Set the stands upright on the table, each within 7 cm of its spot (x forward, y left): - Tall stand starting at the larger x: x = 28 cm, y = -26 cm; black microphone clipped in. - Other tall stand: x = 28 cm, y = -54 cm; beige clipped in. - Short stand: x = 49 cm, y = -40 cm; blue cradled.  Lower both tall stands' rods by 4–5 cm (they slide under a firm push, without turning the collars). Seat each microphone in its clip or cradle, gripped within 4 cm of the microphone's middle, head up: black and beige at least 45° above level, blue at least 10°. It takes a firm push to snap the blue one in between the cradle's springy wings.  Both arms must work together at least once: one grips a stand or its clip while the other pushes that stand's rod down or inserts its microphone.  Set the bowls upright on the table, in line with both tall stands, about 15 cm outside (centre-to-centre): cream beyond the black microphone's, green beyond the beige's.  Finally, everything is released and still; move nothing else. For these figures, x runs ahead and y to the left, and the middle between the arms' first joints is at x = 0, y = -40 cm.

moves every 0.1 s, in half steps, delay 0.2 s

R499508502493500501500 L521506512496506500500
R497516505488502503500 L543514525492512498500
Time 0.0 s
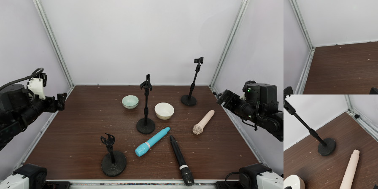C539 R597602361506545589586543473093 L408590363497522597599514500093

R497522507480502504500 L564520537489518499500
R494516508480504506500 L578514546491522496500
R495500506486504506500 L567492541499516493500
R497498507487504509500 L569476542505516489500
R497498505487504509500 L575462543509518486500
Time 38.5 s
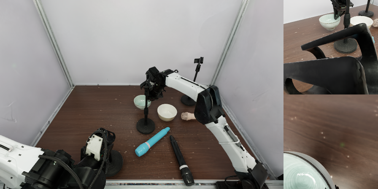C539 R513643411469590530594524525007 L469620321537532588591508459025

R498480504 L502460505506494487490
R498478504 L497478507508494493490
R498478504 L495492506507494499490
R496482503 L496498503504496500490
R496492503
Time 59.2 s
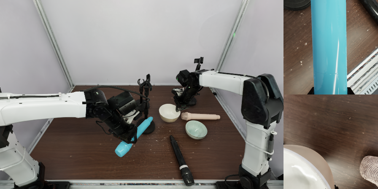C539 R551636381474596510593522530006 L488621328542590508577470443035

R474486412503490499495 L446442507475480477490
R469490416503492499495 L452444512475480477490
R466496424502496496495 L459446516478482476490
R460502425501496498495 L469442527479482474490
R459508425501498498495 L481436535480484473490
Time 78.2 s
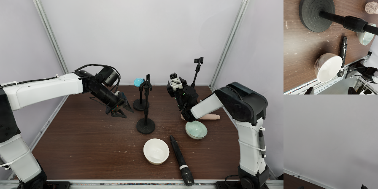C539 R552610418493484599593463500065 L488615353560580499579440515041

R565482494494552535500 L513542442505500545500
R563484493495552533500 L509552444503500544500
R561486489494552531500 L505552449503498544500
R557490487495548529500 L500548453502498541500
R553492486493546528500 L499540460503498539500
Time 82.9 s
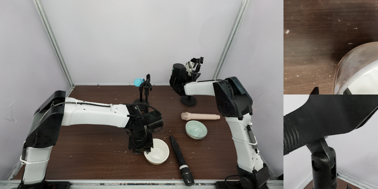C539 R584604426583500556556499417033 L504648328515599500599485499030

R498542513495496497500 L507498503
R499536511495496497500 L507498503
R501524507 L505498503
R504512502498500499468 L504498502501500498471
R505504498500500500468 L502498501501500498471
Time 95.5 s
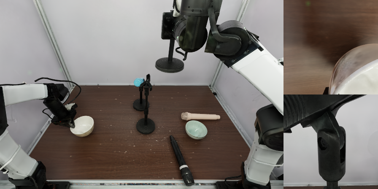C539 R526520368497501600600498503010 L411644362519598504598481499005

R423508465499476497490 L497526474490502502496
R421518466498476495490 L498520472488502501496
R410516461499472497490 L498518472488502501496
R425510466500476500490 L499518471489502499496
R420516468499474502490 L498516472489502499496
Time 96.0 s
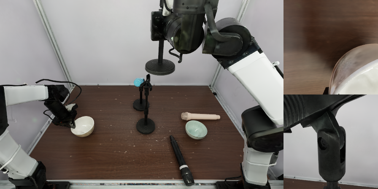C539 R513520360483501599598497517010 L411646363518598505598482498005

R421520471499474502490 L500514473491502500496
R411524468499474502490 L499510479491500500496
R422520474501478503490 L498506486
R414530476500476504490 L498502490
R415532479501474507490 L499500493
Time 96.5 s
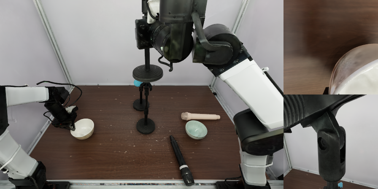C539 R500524355468503595595494532010 L411648360518598502598482498005

R412532480501472512490 L500500496
R442506479501476516490 L500500496
R456490477504476524490 L499500497500500500536
R463484480504478529490 L499500497500500500536
R452502484504476529490 L500500500500500500528
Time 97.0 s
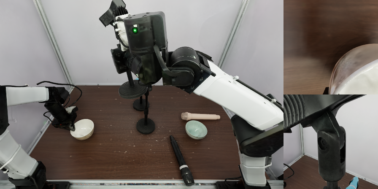C539 R484538353455510589588488546010 L411648360518598501598482498011

R468486484505480527490
R470484488504480529490
R478480491505480531490
R476486495504478533490
R487470494506484534490
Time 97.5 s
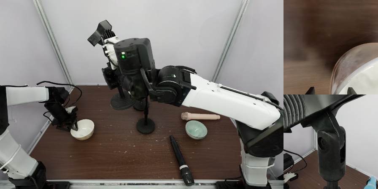C539 R474553352445513582582487557010 L411648360518598501598482498040

R487472500506484534490
R490472506505484536490
R488484512505482536490
R497466512506486534490
R497466512506486534490 L498484499
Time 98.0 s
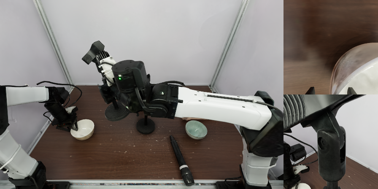C539 R468566351436515576575489565010 L411648360518598501598482498040

R495464511507486537490 L498466499
R489478513507482537490 L496450500
R496466509508486535490 L497450507
R494468513508486535490 L497442512510502498500
R491470514509486537490 L498438508513502495500
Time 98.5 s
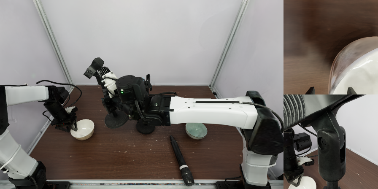C539 R465580353430517569568490572010 L411646359518598498598482499040

R487480514509484537490 L498434508516504494500
R486500515507482532490 L506438510525506490500
R482512518508480530490 L515448510532510484500
R480508515508482530490 L518460509530512483500
R476522513507480528490 L523468507534514481513
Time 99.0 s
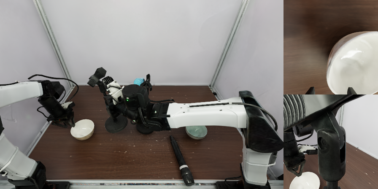C539 R464591356422515561561494579010 L410637359521598506598479495040

R476528508508478526490 L532472513539516479513
R480506506507480528490 L528478516535514482509
R483506507508480528490 L533470523543514479514
R485506508508480528490 L538466527549516477513
R487506509509480531490 L543464525553518472521
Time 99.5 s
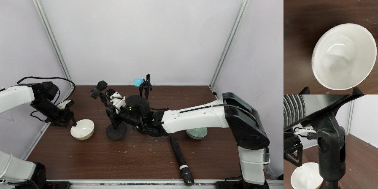C539 R462606357417517553553496585010 L414633356531594517595471486055

R487514509508482528490 L547456527558520472513
R490512506509486527490 L548450530559522470509
R491504505509490527490 L550450531559522469500
R492490503511494528490 L551448529559522469500
R495500502508496524490 L551446529561522470500
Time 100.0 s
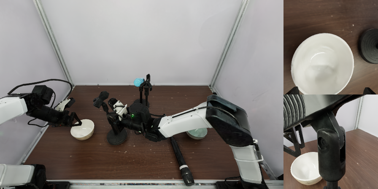C539 R461619358412515545546498589010 L420630355546582534588464469078

R499508506507502519490 L550440526563524470500
R502516510506506516490 L550436526564524469500
R502514510504506511490 L549434523564526469500
R503514508503506508490 L548432521564526469500
R504512506502504505490 L547426518564526469500
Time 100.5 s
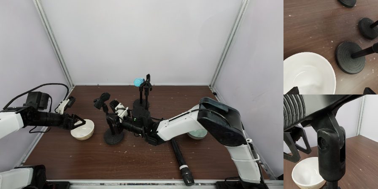C539 R460620358411506544544499590010 L428626355564560549576461448078

R504512506502504505490 L545422513566526469500
R503512508500506504490 L545418508565526471500
R503512508500504504490 L543414503565528471500
R504510506500504504540 L542410500563528470500
R503510504499504502540 L540410495562528472500
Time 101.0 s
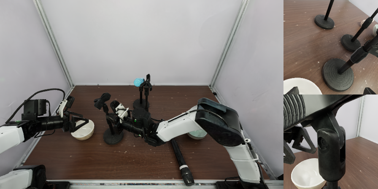C539 R460620359411504545545499589010 L434620355577534554564468430078

R503512504498502499540 L534422494550522480500
R502528501495500493517 L528424492546520482500
R500536500494498488513 L526432492540518486500
R498536499494498488506 L522442491536518486500
R498534499494498488500 L520452492529514490500
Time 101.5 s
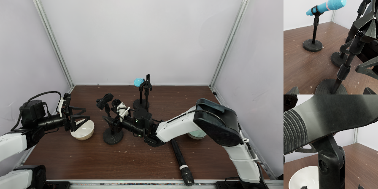C539 R461617359412497547547500588063 L438612355585512551552480417078

R498530499494498488500 L518456491527512491500
R499522497495498491500 L516458490526512492500
R499512497 L516460490524512492500
R501504498 L516464490521510493500
L514466489519510493500
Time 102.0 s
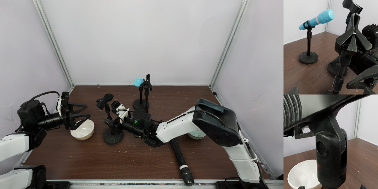C539 R461621359412503547547499588063 L440608354589502546546487412078

R500494500 L511470490516508494500
R500492500 L508476493513504495500
R500492500 L507482495511504496500
R500492500 L506486496508502497500
R499492502 L506486496508502497500
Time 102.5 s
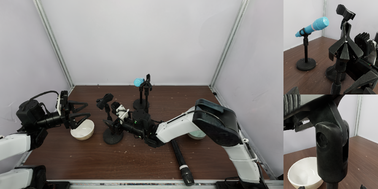C539 R461622359412504546546499589063 L441605353590498544543490410078

R499492502 L506488496507502499500
R499492502 L504490497505502498500
R499492502 L502492501
R499492502 L500496500
R499492502
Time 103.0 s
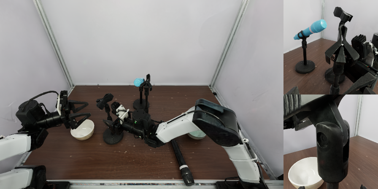C539 R461622359411504546546499589063 L442604353590496543542492410078

R499492502
R499492502
R500494500
R523492489 L505492498505502498500
R545490475 L510482494512506494500
R567492461503496499500 L514476494516508494500
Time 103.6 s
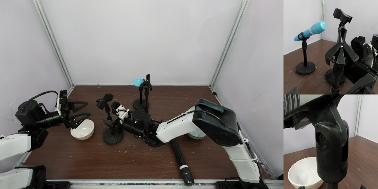C539 R461622359412504546546499589063 L442603353590496542542493410078

R575472454507492499500 L513470495517508493500
R564450455516482494500 L509474495515504496500
R555448460522474486500 L504478497511502496500
R548462465526468477500 L501486498507500499500
R547488463527464466500 L498490499
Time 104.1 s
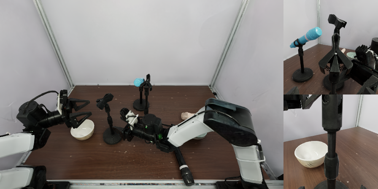C539 R474624352410511542541496591064 L444601352592490538538498408078

R548514456525460457500 L500494500
R548530450525458452500 L500494500
R552536447523458451500 L500494500
R555538446523456451500 L500494500
R559542446523456451500 L500494500
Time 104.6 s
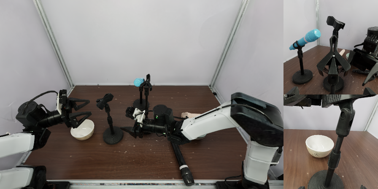C539 R483621349406523526520477595064 L444600351592490537537499407078

R562544445523456451500 L500494500
R567548443522456450500 L499496502
R568550442522454450500
R572550442522454450500
R572548443521454452500
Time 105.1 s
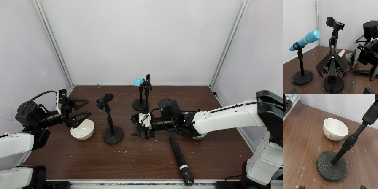C539 R492623343410543509492463593064 L444600351592489537537500407078

R573540444520454454500
R573532446521452457500
R572524448521452457500
R573520449520450459500
R576520448518450458500
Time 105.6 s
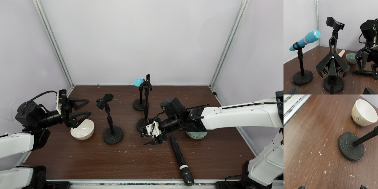C539 R504630337424565497461459582064 L444600351592489537537500407078

R580522450518450458500
R582522449516452457500
R584520449519452456500
R586520455519454456500
R588518456520452454500
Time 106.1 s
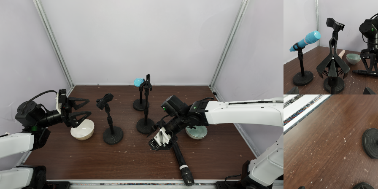C539 R514633331442581487433462564064 L444599351592489537537500407078

R589518458518452453500
R590516457518452453500
R591514455517450455500
R591512453515450454500
R589508458515452456500
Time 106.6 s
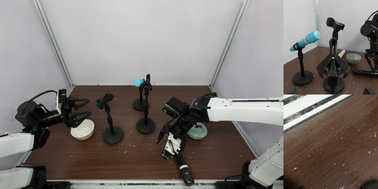C539 R526636327465593487414474543064 L444599351592489537537500407078

R583506462514456458500
R566502469509466467500
R562500472508470469500
R557498474508472470500
R552496476506474474500
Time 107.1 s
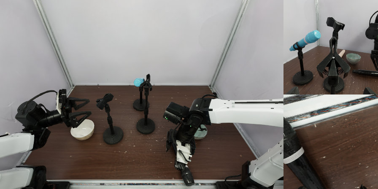C539 R535638323484598490403487523064 L444600351592489537537499407078

R550496475505476476500
R548496479504478478500
R547496476504478478500
R544496477501480479500
R544498477501482479500
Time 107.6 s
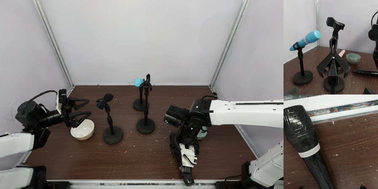C539 R538638322493600494401494513064 L444600351592489537537499407078

R547498476500482478500
R544498477500482478500
R542498478498484481500
R537498478497488483500
R535498479496490485500
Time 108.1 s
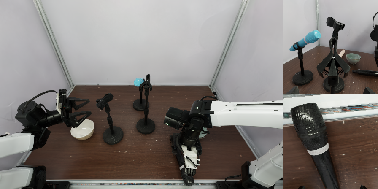C539 R541638321499600496400499507064 L444600351592489537537499407078

R533498478496490485500
R533498478496490485500
R529498481497492488500
R525498485496496489500
R518500491497498492500
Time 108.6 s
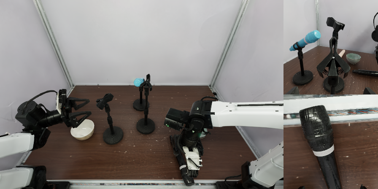C539 R542638319502600495400502503064 L444600351592489537537499407078

R512504494
R505504498
R501504498
R498504499
R498504499
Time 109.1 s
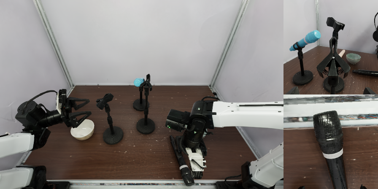C539 R545637318505600494400505502064 L444600351592489537537499407078

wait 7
R495524502
R491546500
R489566499499500502500 L522504506
R483572503 L544508510501502498500
R480564506501502507500 L558506517
R477556507503502508500 L557500525
